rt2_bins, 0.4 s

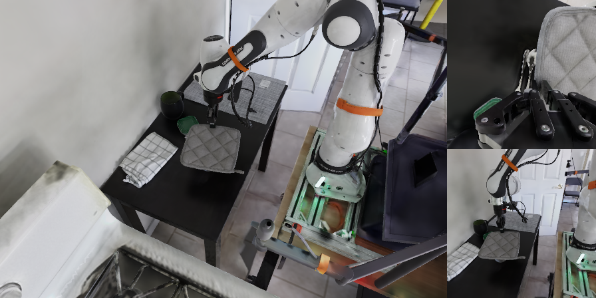R 466 29 142, -8 20 -98, -25 95 21, 10. Camera 99 758 1043, 25 -56 -79, -91 -42 1

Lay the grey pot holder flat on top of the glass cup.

0 128 129 119 129 128 127 255
